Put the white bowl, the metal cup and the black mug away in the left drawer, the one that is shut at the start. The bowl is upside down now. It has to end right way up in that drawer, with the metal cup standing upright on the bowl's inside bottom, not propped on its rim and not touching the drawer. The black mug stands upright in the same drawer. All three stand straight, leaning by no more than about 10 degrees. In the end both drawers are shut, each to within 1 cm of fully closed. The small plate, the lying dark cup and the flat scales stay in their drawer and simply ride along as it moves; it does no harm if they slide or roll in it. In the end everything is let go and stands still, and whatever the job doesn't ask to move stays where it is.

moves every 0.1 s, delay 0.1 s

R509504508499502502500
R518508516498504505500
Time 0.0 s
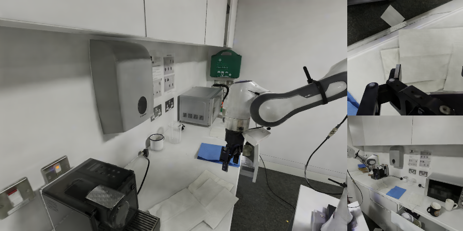C520 R558612389495599488430488430088e671516357

R536516533496508510500
R551522546495511515500
R564525554494513519500
R570526556494513520500
R571525553495514521500
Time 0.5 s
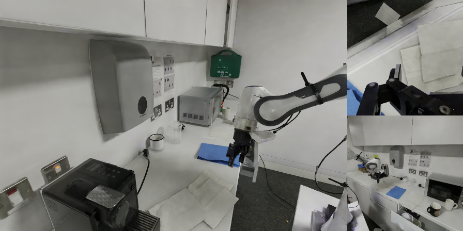C520 R570620404483597482424475439088e677516356

R569524551495514521500
R566525550496514521500
R563526550496514521500
R555529549495515522500
R548532547495516522500
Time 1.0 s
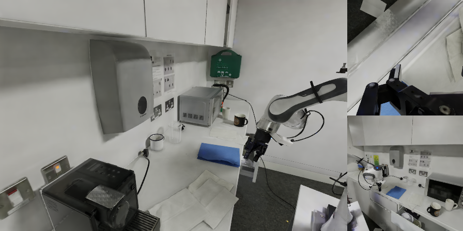C520 R595630425457588479423453457088e687517356

R537539545494517523500
R529546545493518522500
R518555542493520523500
R509561540492520522500
R502565541491520523500
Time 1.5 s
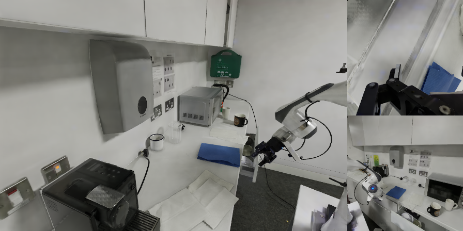C520 R608643438426565485437424482088e682518370

R500569545492520522500
R500573547492519521500
R504579544492518519500
R507574533493514514500
R506561524494510511500
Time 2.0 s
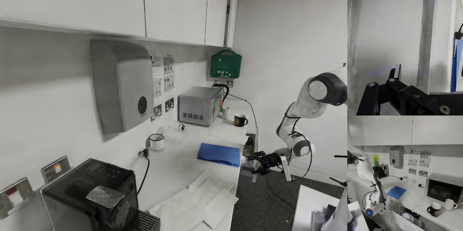C520 R606661450407536501464407507088e648528399

R503537517497506507500
R500516515499503504500
R499502513501502502500
R498495511502502502500
R498494509502502502500
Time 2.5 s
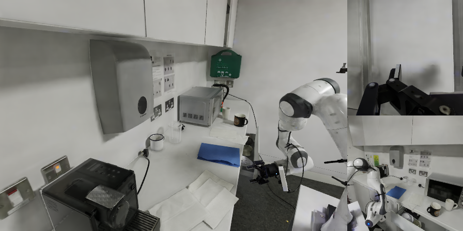C520 R608674453405531504470406514088e637544415

R499494507501502502500
R499495505
R500496503
R500497502
R499498501
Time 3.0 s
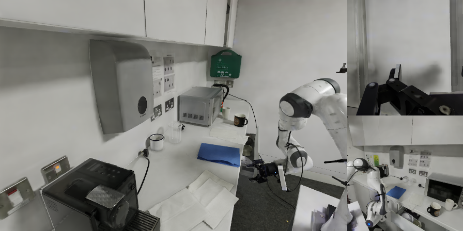C520 R607673455405530506471405513088e637544416

R499498500
hold
hold
hold
hold
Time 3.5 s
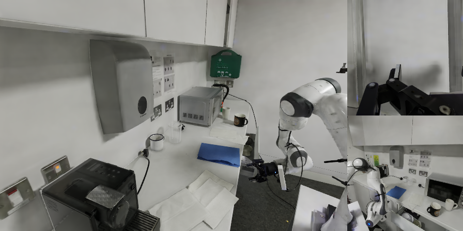C520 R607673456404529506472405513088e638544415

hold
R496503501
R492505502
R487506505
R483506508
R482507510
R481508512
R483511510497499494500
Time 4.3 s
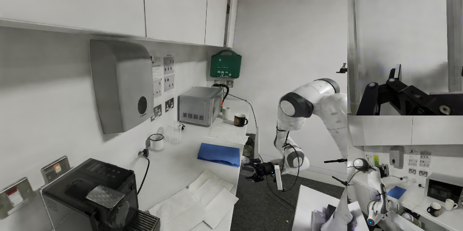C520 R602672457404527507474404512088e637544415

R486514509496499491500
R488516507494499487500
R488516506493500485500
R490511504494500488500
R493507502496500492500
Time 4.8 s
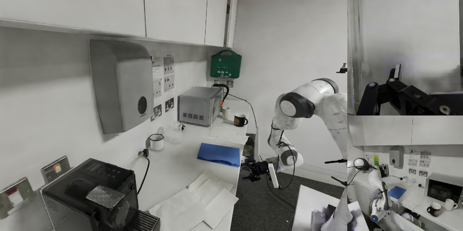C520 R598676460407536505465408516088e635543413

R498505501498500495500
R501505502499500496500
R501505502499500496500
R501504502499500496500
R500503501499500497500
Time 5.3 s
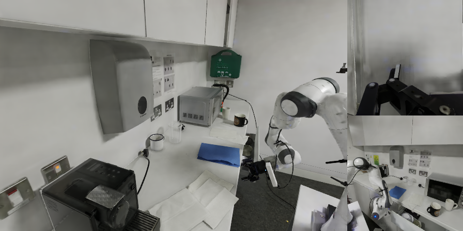C520 R597677460408540505462409518088e634542411

R499502501
hold
hold
hold
hold
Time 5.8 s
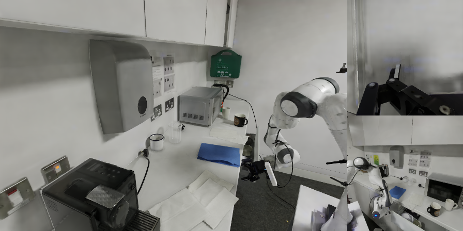C520 R597678460409542504460410518088e633542410

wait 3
R502504499499500498500
R504507498497500495500
R508508496495500491500
R512508493494500487500
R516509490492499483500
R519509489491499480500
